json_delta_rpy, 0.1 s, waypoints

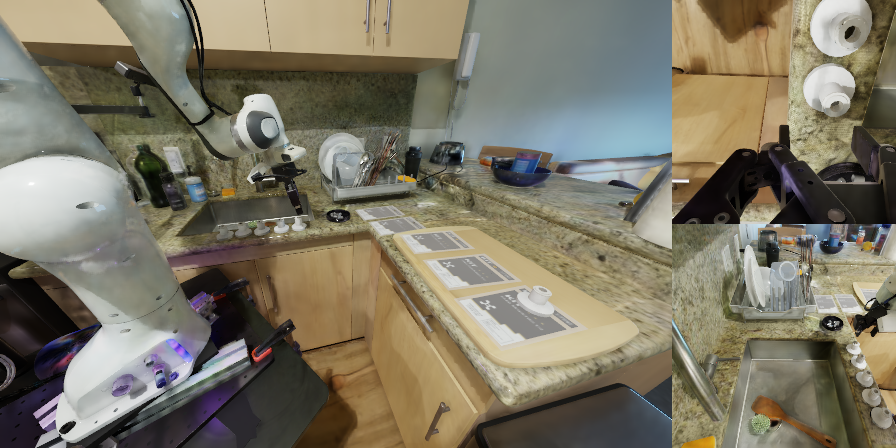R 442 100 258, 19 -12 -97, 56 83 1, 51. Camera 41 -440 534, 66 60 -46, 66 -75 -2

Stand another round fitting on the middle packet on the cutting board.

{"arm": {"position": {"x": 7.4, "y": 18.8, "z": 5.4}, "rotation": {"roll": -0.4, "pitch": 0.8, "yaw": -0.6}, "grip": 0.61}}
